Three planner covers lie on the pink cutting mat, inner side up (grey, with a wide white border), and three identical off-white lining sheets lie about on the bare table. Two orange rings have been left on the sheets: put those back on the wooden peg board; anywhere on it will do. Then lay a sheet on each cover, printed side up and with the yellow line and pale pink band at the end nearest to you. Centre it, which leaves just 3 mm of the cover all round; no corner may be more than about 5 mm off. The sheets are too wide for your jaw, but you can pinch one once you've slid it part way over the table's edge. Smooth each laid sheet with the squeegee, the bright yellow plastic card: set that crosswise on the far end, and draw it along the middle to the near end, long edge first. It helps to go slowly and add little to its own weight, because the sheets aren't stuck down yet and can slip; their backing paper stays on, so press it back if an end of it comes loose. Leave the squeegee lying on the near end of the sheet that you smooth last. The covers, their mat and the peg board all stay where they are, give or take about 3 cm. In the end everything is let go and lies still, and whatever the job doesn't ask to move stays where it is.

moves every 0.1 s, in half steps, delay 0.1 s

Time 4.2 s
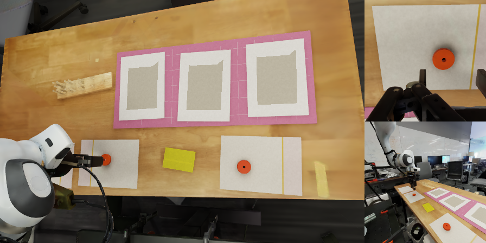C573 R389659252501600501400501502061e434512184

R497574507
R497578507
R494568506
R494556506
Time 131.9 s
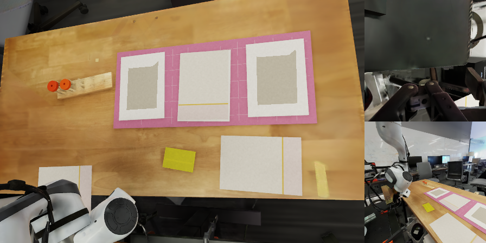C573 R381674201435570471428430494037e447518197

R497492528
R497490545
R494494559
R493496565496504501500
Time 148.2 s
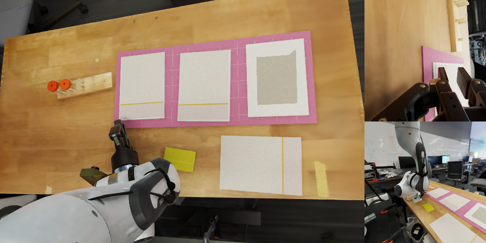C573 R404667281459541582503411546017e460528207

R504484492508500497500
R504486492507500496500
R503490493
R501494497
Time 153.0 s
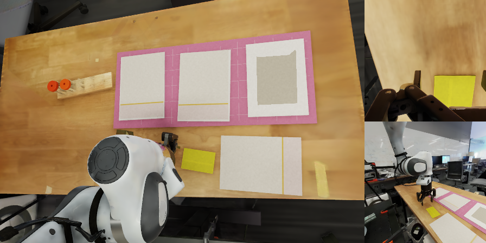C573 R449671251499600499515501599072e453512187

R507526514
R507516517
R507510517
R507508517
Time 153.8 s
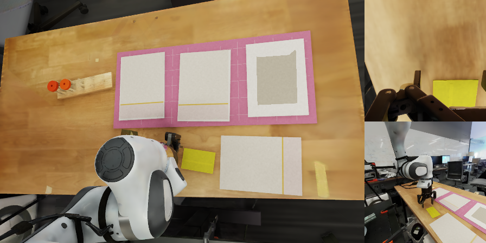C573 R450674252500600500516500599072e453514191

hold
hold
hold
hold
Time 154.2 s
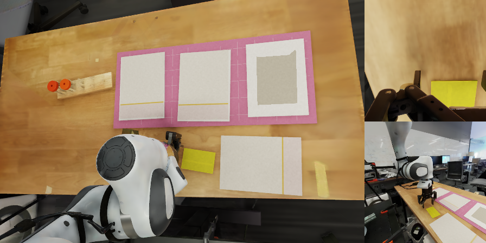C573 R450674253500600500516500599072e453514191

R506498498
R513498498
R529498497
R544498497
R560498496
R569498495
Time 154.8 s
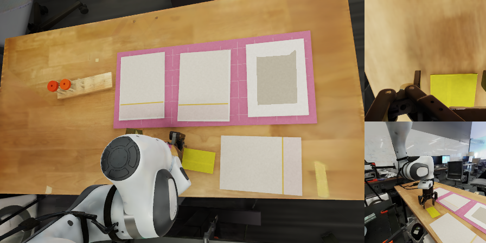C573 R454675252501600500518500598072e454514191

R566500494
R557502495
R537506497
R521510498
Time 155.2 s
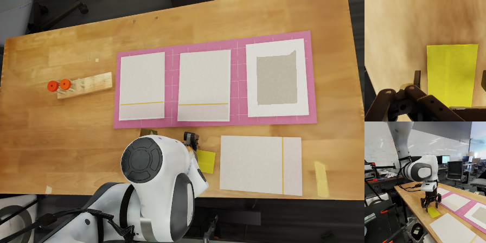C573 R463675252501600500518500598072e457515191

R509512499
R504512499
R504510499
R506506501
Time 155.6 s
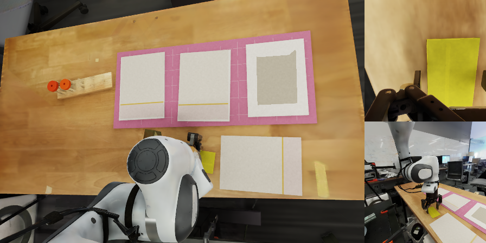C573 R464676252501600500517500598072e458515192

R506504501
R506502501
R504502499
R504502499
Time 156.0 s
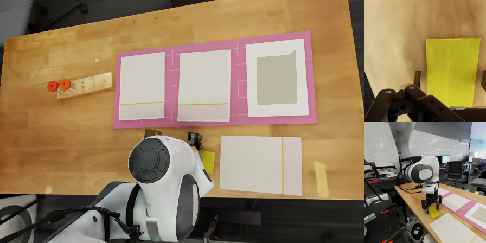C573 R464676252501600500516500599072e458516192

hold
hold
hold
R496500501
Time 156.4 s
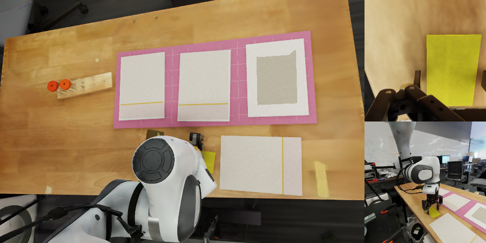C573 R465677252500600500516500599072e458516193

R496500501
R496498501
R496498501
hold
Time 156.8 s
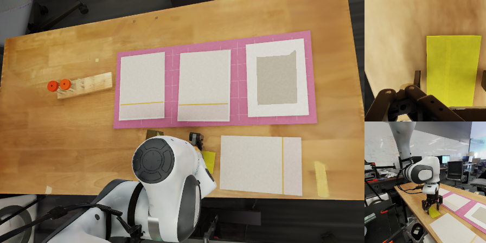C573 R465677252500600500516500599072e458516193

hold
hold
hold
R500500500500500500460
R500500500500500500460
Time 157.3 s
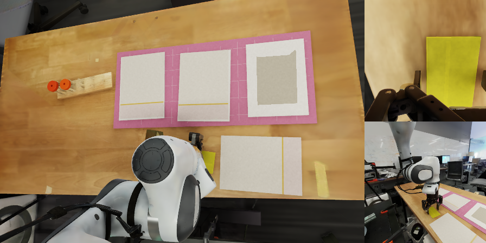C573 R465676252500600500516500599070e458516193

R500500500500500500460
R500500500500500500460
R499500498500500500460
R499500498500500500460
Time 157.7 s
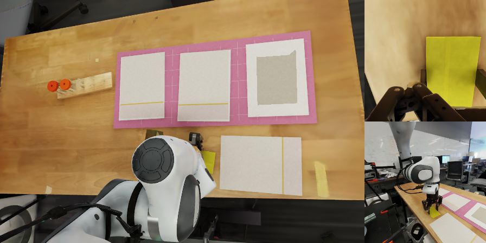C573 R465676252500600500516500599060e458516193

R499500498500500500460
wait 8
R500494500
R498490501
R487474521
R476460540
R456442578
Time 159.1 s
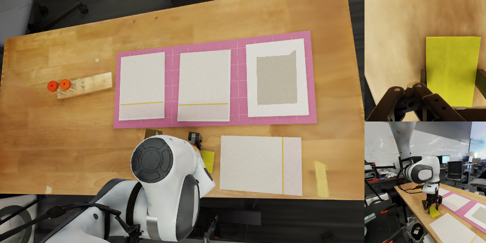C573 R463675254499600501516499599060e457515192

R439430606
R423432629
R415438639496500498490
R415460639496498498490
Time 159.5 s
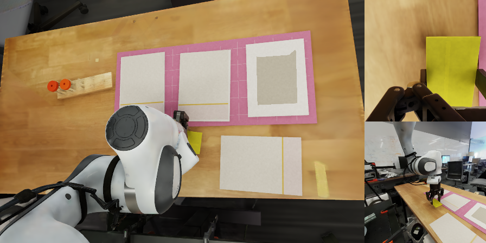C573 R453665270499600502513498599060e453515193

R418480637496496498490
R423502633496494498490
R425514632496494498490
R426518634496494498490
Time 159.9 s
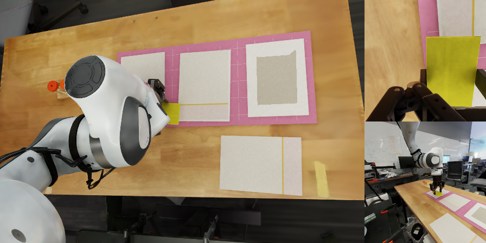C573 R440661289499600503508497600060e449520199

R424518635495494496490
R425516637495494496490
R426514638495494496490e469600583
R435516633497494495490e469604579
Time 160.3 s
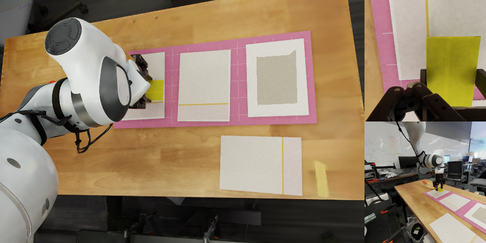C573 R426662309498600502501498600060e444531210

R443520627497494495490
R462528609497496495490
R476536593498498494490
R493542572497498492490
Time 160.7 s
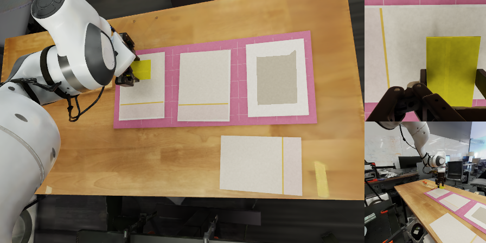C573 R419663322497600502500498600060e442541217

R501544555497498492490
R507542539497498492490
R509538528499498491490
R509534518499498491490
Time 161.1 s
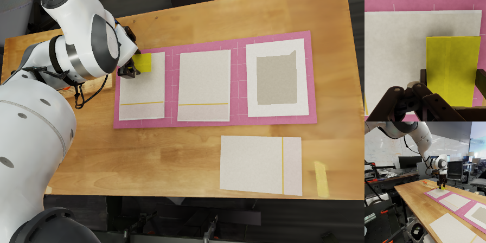C573 R418669328496600502500498600060e441549221

R508528512499498491490
R508522509499498491490
R508518509499496491490
R508512509499496491490
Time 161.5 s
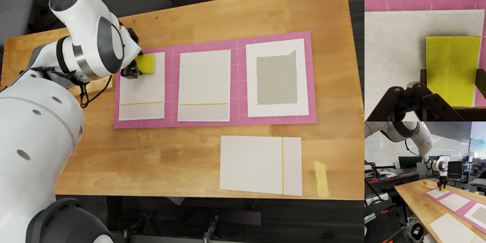C573 R418673328496600501500499600060e441553223

R508510509499496491490
R508506509499496491490
R509506506499496491490
R509504506499496491490
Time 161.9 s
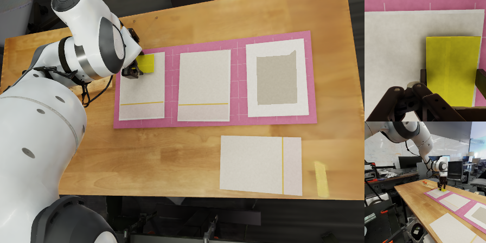C573 R418674329496600502500498600060e441554223

R509504503499496491490
R507504503499498491490
R506502501500500493490
R506502501
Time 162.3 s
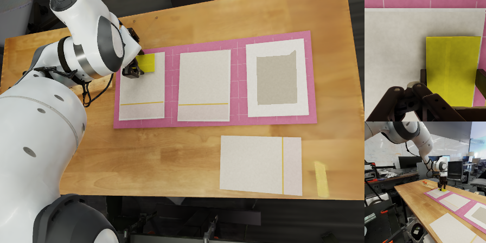C573 R419674329499600501498499600060e440555223

R506500501
R504500499
hold
hold
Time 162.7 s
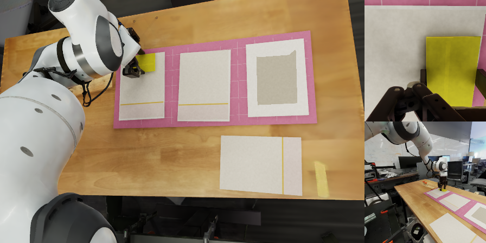C573 R419674329500600501498499600060e439555224

hold
hold
hold
R499500496
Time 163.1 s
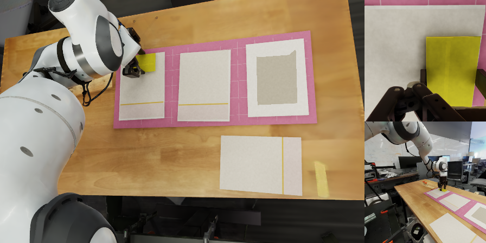C573 R419674329501600501499499600060e439554223

R499500491
R499500481
R498500472
R499500460
R500500450
R500500442
R501500437
R502500434
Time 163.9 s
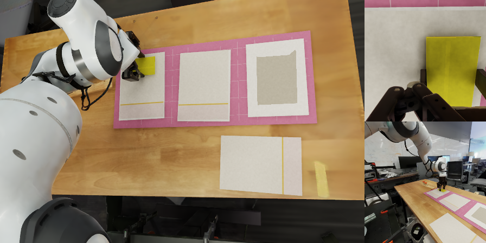C573 R419674325501600501500499600060e439551222

R502500431
R502500431
R504500430
R504500430
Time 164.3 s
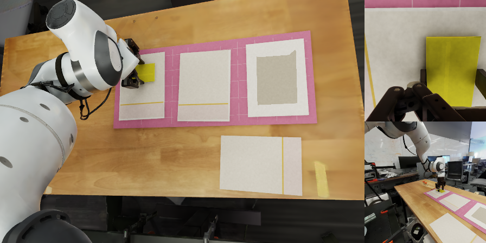C573 R419674319501600501499499600060e440546220

R504500430
R502500431
R502498431
R502498431
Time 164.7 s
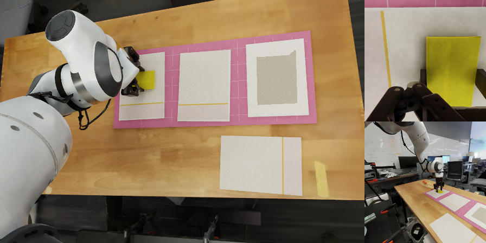C573 R419674313501600501499499600060e440542217

R502498431
R502498431
R502498431
R503498433
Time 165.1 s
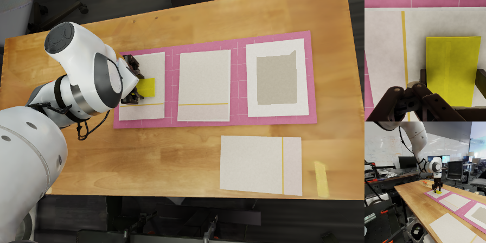C573 R419674307501600501499499600060e440538215

R503500433
R503500433
R503498433
R502500434
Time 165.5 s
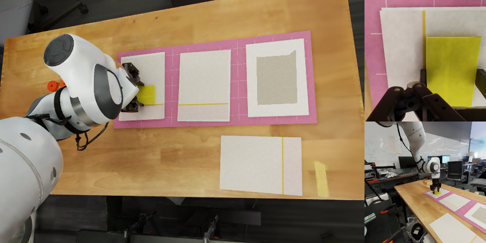C573 R419674301501600501499499600060e440534212

R503500436
R501500444
R502500453e492474477
R502500463
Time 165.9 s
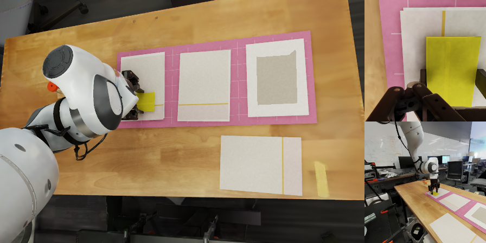C573 R419674296501600501499499600060e440532210

R502500470
R499500474
R501500476
R500500478
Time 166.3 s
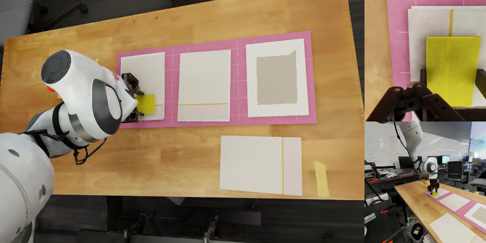C573 R420674294501600502499498600060e439531209

R499500484
R498500489
R498500497
hold
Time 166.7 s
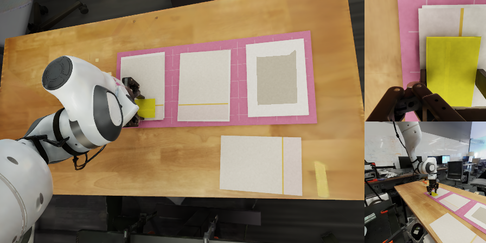C573 R420674292501600501500499600060e439529208

R497500507
R497500507
R497500507
R497500507
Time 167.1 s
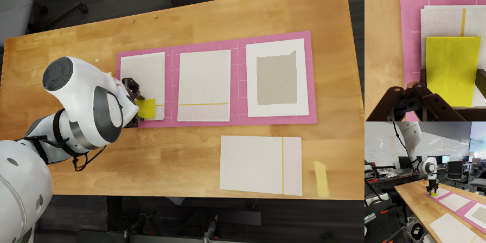C573 R420674292501600501499499600060e439529208

R497500507
R497500507
R497500507
R497500507
R500494507
R501490509
R518474519
R536460529
R573444548
R605434560
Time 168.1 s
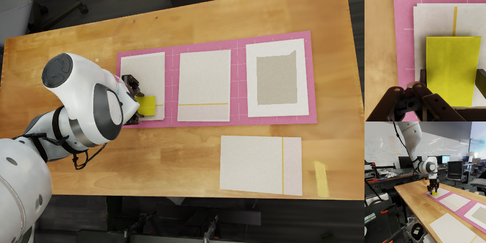C573 R424670297500600503499497600060e442529208

R627440567
R636452570
R634470567496504501490
R630488565494504502490
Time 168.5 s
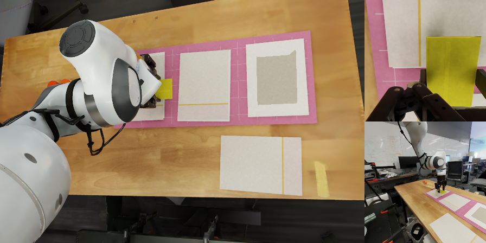C573 R444663307501600504500496600060e448530209

R625502565494504502490
R623510569494504502490e538558542
R610516568496504501490e532564544
R596518568
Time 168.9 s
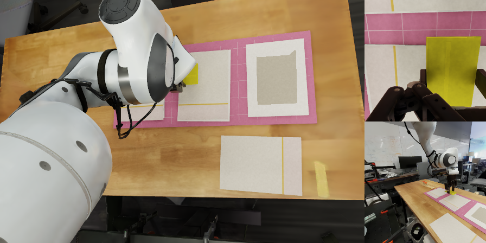C573 R463662316500600503502497600060e454535213

R564526560
R542532556
R524536547
R514538539
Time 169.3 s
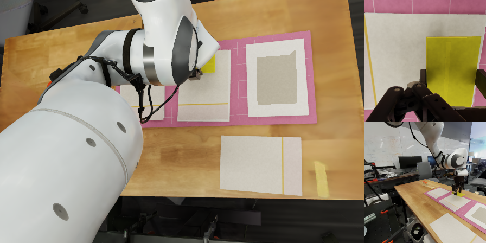C573 R468666322501600503502497600060e456541217

R511538527
R509536518
R509532511
R509526506
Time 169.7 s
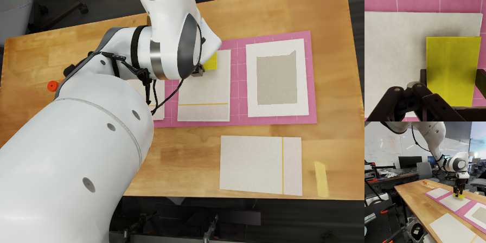C573 R469671325501600503501497600060e457547220

R508520504
R508516504
R508510504
R508508504
